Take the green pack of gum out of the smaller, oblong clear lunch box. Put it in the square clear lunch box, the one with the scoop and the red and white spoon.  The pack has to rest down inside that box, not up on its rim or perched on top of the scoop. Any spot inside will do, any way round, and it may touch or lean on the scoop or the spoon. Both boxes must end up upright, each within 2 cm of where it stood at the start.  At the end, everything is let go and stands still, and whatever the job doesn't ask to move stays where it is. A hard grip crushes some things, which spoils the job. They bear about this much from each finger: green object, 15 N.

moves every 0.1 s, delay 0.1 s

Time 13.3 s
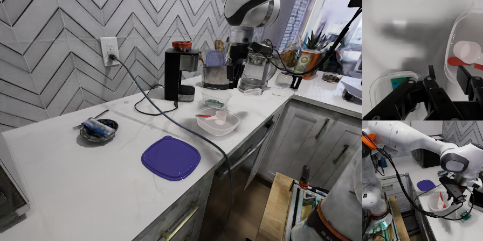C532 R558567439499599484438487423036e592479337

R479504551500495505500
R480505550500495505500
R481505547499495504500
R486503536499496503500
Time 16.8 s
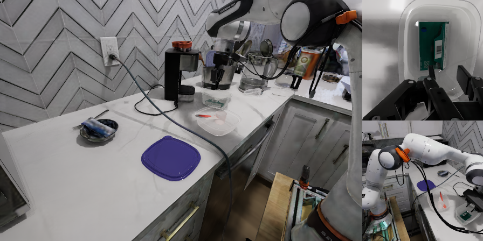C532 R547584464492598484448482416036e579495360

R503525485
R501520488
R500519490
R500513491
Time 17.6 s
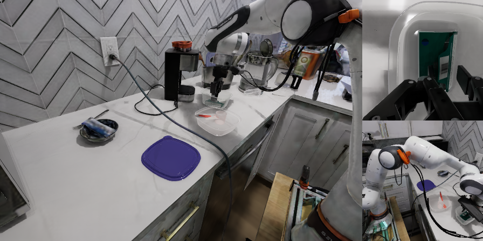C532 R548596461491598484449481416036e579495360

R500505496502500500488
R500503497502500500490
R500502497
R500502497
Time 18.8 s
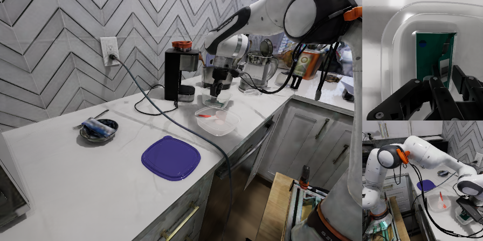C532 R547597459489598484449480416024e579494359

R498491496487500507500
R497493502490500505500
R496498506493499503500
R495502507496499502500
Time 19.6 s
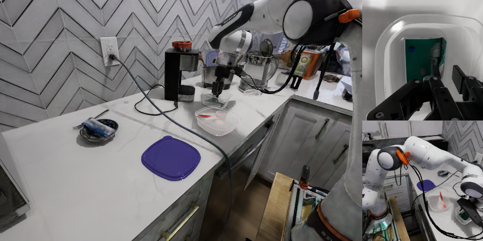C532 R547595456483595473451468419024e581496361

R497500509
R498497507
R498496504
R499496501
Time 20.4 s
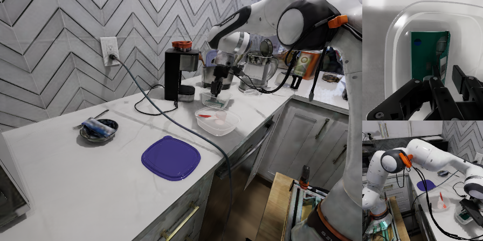C532 R546595459483594472451467419024e580498364

R501500497
R501500497
R501500497
R501500497
R501500498
R501499498
R500498499
R500498499
hold
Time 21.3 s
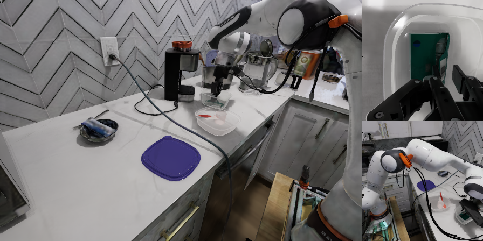C532 R547595458483594472451467419024e580498364

hold
hold
hold
hold
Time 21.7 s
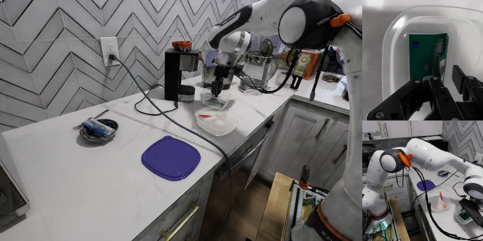C532 R546594458483594472451467419024e580497363

hold
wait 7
R501500501500500499478
R501500501500500499478
R501499501500500499480
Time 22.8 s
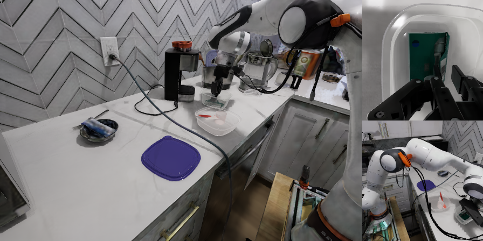C532 R546594458483594472451467419012e580497363

R501499501500500499490
hold
hold
hold
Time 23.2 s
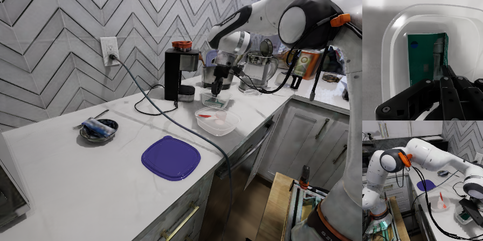C532 R546594458483594472451467419002e580497363

hold
hold
hold
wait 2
R502492503
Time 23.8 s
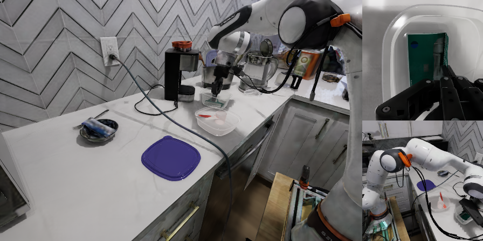C532 R547594458483595473451468419002e580497363

R503486504
R504477506
R505471506
R506464507
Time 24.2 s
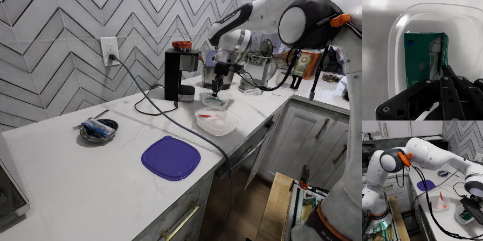C532 R547588460484595474451469419002e581497363

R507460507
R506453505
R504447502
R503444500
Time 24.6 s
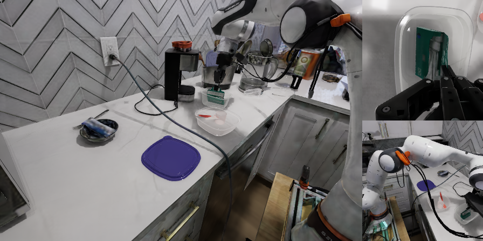C532 R549577462484595474451469419002e582497364

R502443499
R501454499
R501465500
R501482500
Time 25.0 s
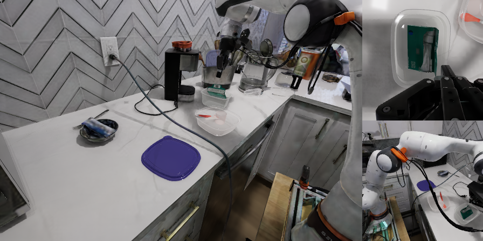C532 R549561462483595474450469419001e584496363

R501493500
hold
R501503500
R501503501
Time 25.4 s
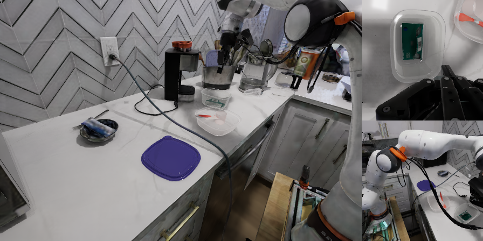C532 R549559462483595474450469419001e584496364

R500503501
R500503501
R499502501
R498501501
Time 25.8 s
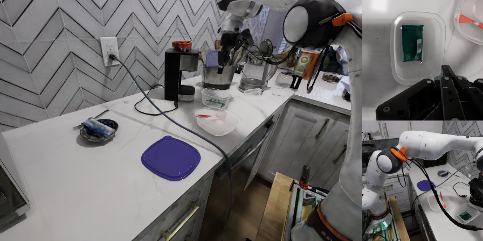C532 R549560462484595473450468419001e584497364

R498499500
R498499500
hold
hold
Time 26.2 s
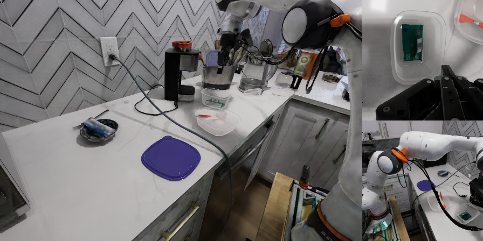C532 R549559462484595472451468419001e584498365

hold
hold
R500505501502501500535
R499511503504501499535
R499517505506502497532
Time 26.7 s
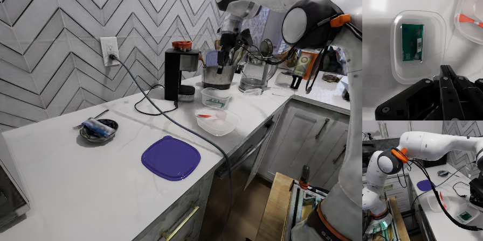C532 R549560463484595473450468419013e584498365

R499520505507502496523
R500519502507502495513
R501515499507502496500
R502511497506503496500
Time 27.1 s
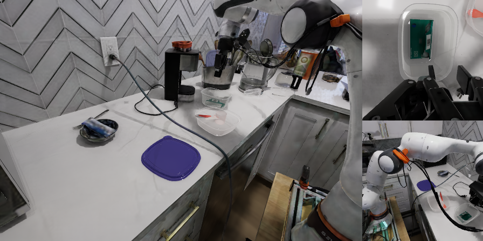C532 R548566466486597478449474418036e583497364

R504508496505503497500
R504507496505503497500
R505508497505503496500
R505507496505503496500
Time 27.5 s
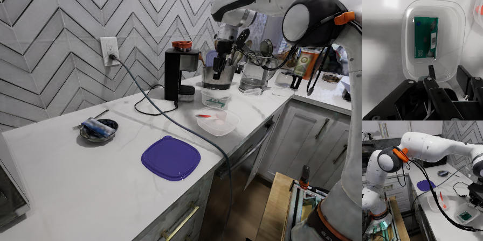C532 R547569467487597482448478418036e582496363

R504504495504502497500
R504502494503502498500
R505500494503502498500
R506499495503502498500
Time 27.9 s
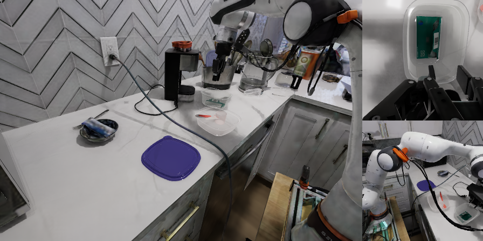C532 R547570467488598483447480418036e582495361

R505499495502502498500
R504500494
R503502494
R503504496
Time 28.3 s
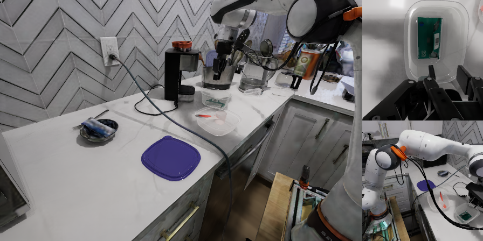C532 R548569466489598485446482418036e582494359

R502505498
R501503500
hold
hold
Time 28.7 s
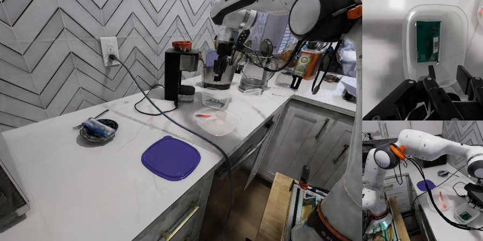C532 R549570465490598485445482418036e582493359

R499499502
R499499502
R499499502
R499499502
R499499502
R499499502
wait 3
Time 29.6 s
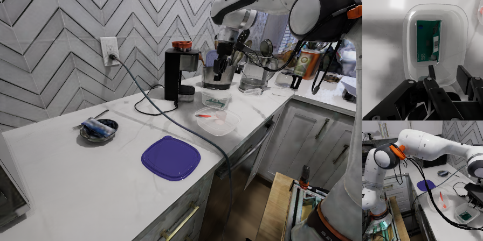C532 R548569465489598485446482418036e582493359

hold
hold
hold
hold
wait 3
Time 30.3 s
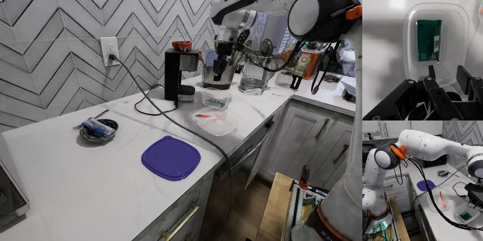C532 R548570466490598485446482418036e582493359

hold
hold
hold
hold
hold
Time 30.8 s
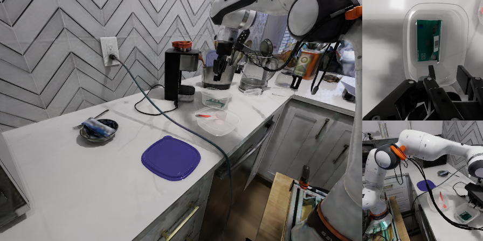C532 R548570466490598485446482418036e582493359

R501508497
R501517494
R500529489
R500539486
R498545484502500500500
R497545484
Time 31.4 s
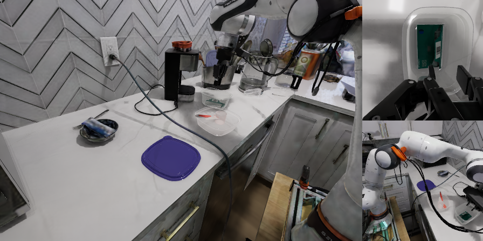C532 R549579464491598483444481419036e582494359

R497533485
R497527488
R498523491502498501500
R498521492502498501500
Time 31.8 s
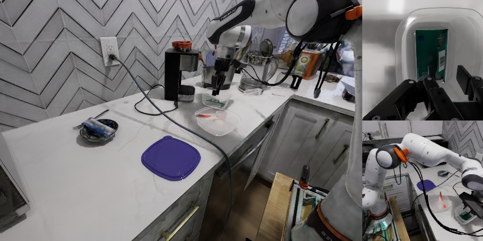C532 R549589461491598483444481419036e581494359

R498519493502498501500
R497518495503498502500
R497516496503498502500
R497514497502498502500
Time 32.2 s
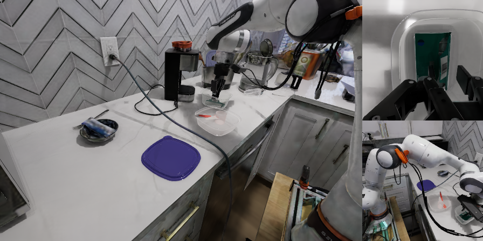C532 R549593460492598484444482419036e580494359

R497512497502498502500
R497509497502498502488
R496507497502498502488
R496505497502499502490
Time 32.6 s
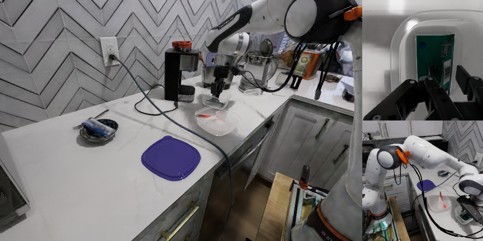C532 R549595460492598483444482419024e580494359

R496503498502499502500
R496503498502499502500
R496503498502499502500
R496503497502499502500
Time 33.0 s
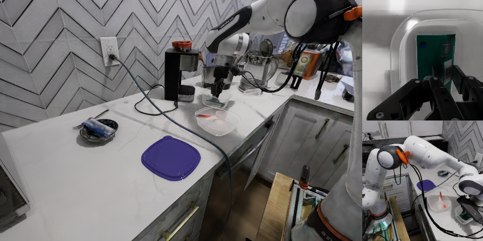C532 R549596461492598484444483419024e580494359

R497501496
R498498496
R499496496
R499494496496500504500
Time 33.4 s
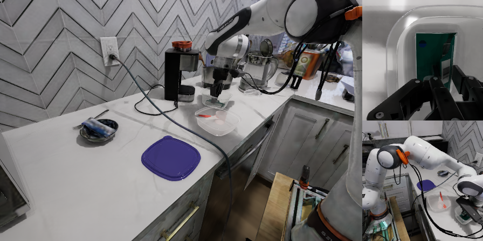C532 R548597460491599485445483418024e580494359

R499493496492500506500
R500493496489500507500
R501493499487500507500
R501495504490499505500
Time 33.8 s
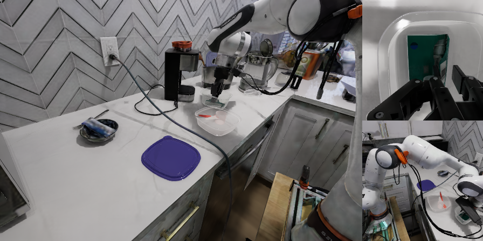C532 R548594457484596479446473420024e581494359

R500500507493499502500
R499504508496499500500
R497505507497499499500
R498505506497499499500
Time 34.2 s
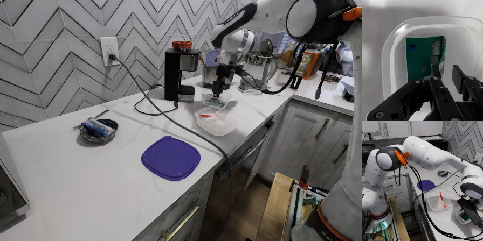C532 R548594457481595475447469421024e582495361

R499504506497500499500
R500502507
R500500508
R499497506
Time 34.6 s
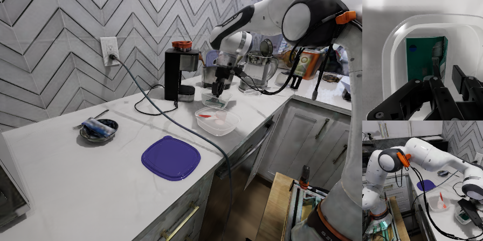C532 R548595458482594472448467421024e582497363

R498496503
R498497501
R499498499
hold
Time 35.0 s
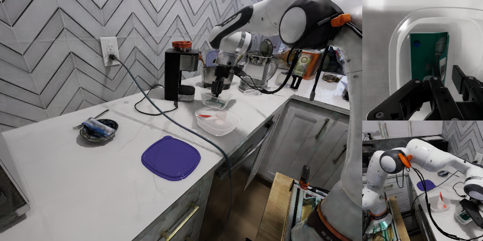C532 R547594459482595473448467421024e581498364

R500500498
R501500498
R501500498
R501500498
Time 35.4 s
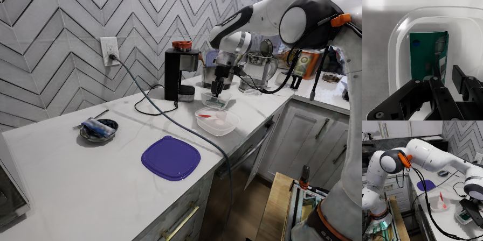C532 R548595459482594472447467422024e581498364

R501500498
R501500498
R501500498
R501500498
R501500498
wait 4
R500497500500499500478
R500496501500499500478
R500496501500499500481
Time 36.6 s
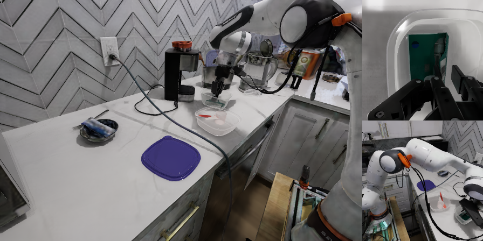C532 R548594459482594473447467422011e582497364

R501496501500499500491
R501497501
R501498501
hold
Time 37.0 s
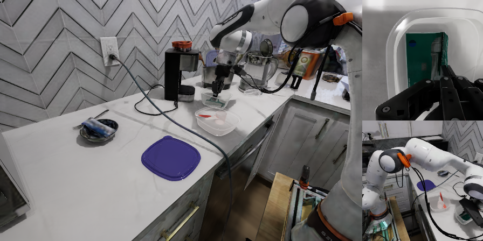C532 R547593459482595473447467422003e582497364

hold
hold
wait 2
R501499501
R501499502
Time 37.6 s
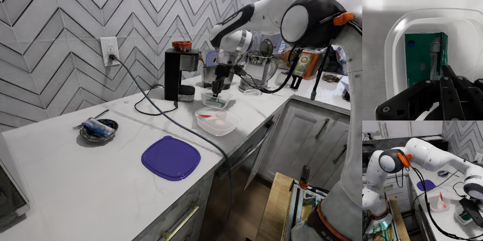C532 R548593459482594472447467422003e582497364

R501500502
R501500502
R501501502
R501502502
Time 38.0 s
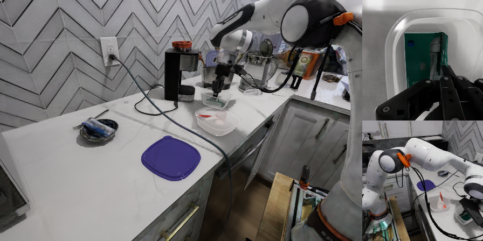C532 R548593459482594472448467421003e582497364

R501502501
R500502501
R500502501
R500502501
R500502501
R500502501
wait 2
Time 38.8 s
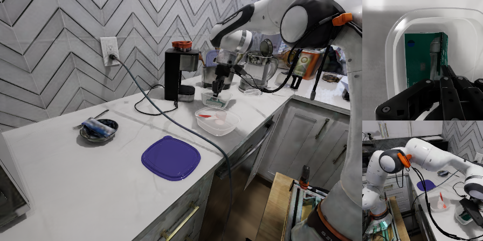C532 R548593459482594472448467421003e582497364

hold
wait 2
R501491502
R503483505
R505472508
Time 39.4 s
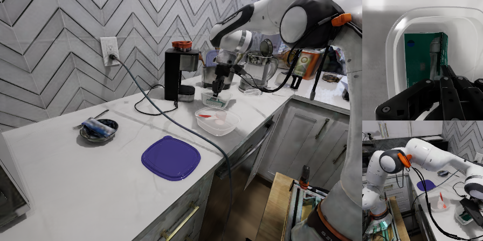C532 R548592459482595472448467421003e582498364

R507465510
R507456510
R507449508
R504441506
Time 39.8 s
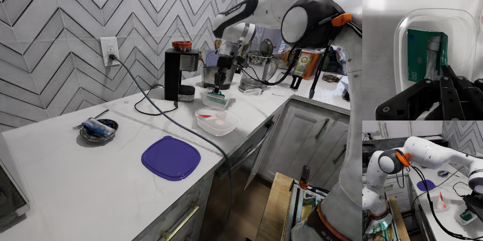C532 R550580462482594472449467420003e583497365

R502435503
R500443501
R500453500
R500472500
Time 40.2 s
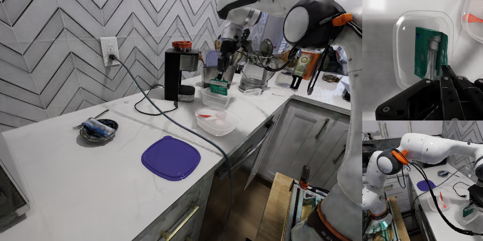C532 R550563463482594472449467420003e585497365

R500487500
R500496500
hold
hold
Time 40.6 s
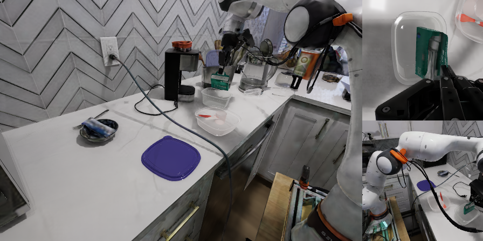C532 R550560463482595473449467420003e585497365

hold
R498499491500499500498
R498498482501494500498
R496497469501489500498
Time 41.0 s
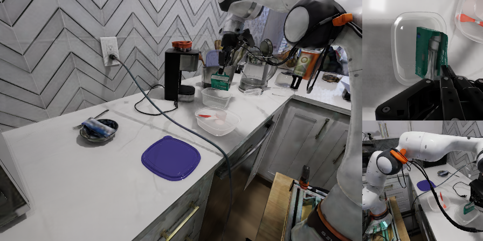C532 R550560463483595472449468420003e585496364

R495495456501484500498
R495494447502482501498
R495495443502480502498
R496497441503480502498
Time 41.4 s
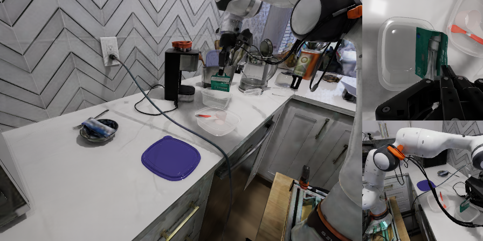C532 R549558452489595470461468414003e585492358

R498500441503480503498
R498502441504480503498
R499504441504480503498
R499506441504480503498
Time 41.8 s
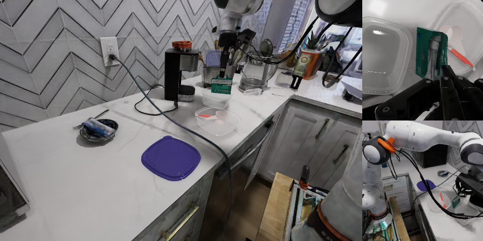C532 R547557438495595469478469408003e587484347

R499507441503479503498
R499508441503479503498
R499509443504479503498
R499510444504479503498
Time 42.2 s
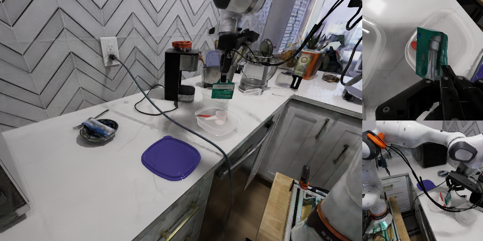C532 R546558424501595469496469405003e591479336

R499511446504480503498
R501509458504485503498
R502509463504487503498
R503509468503488503498
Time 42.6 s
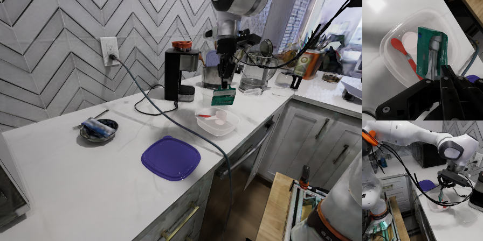C532 R544560412506595471511470405003e595476328

R502509470503489503498
R501509473503490503498
R501508478503491503498
R501507481503492503498
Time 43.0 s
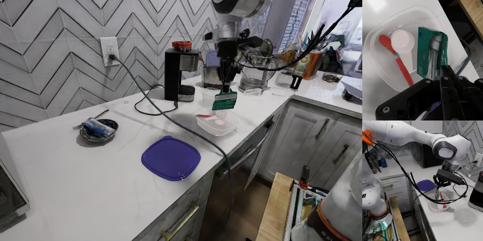C532 R544561406508596472519471406003e597475323

R501507484503493503498
R501506484502494503498
R501506484502494503498
R501506484502493503498
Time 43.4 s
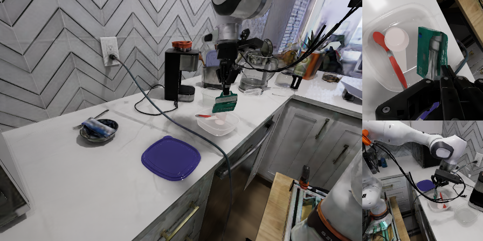C532 R544562402509596472523471407003e599475321

R501506486503494503498
R501505489503495503498
R501505491503496503498
R501504493502497503498
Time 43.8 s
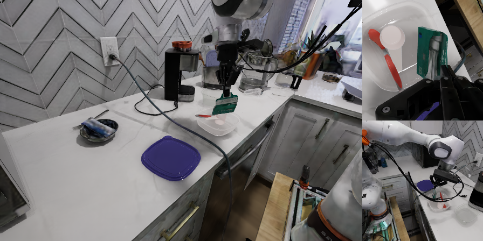C532 R544562401510596473525471408003e600475319

R501504494502497503498
R501504494502497503498
R501503494502498503498
R501502495
